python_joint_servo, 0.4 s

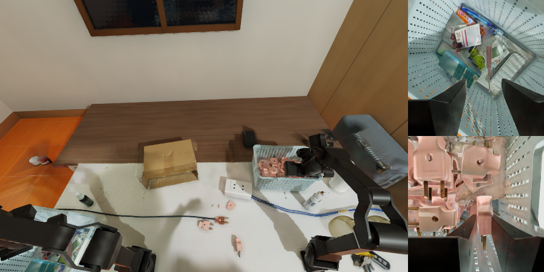R joints -8 87 63 -50 -1 -3, 314 -354 93, 27 -3 -96, -9 -100 1, 12. L joints 81 85 88 -82 -1 54, 43 592 211, 2 20 -98, 45 -88 -17, 40. Camera -74 67 817, 66 1 -75, -2 -100 -3
right.servo_j([-0.144, 1.520, 1.091, -0.871, -0.011, -0.054])
right.gripper.move(0.012)
left.servo_j([1.409, 1.477, 1.539, -1.426, -0.012, 0.949])
left.gripper.move(0.040)

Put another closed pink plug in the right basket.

right.servo_j([-0.141, 1.506, 1.133, -0.927, -0.014, -0.042])
right.gripper.move(0.024)
